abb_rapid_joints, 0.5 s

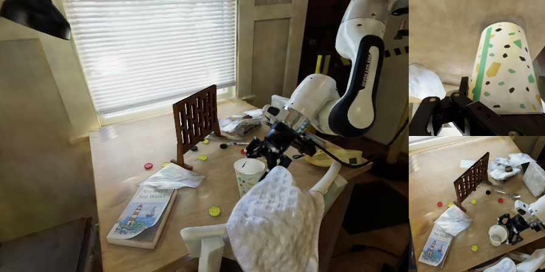R joints -34 55 37 -138 -49 199 -34, 463 275 76, 22 67 -71, -95 33 2, 81. Camera 169 731 501, 64 -60 -47, -71 -70 -6
MoveAbsJ [-33.9,55.5,37.1,-138.4,-48.6,199.0,-34.2], vmax, fine, tool0;
g_MoveTo 81.5;

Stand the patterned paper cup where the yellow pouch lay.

MoveAbsJ [-33.2,56.5,36.5,-137.2,-48.2,200.1,-35.2], vmax, fine, tool0;
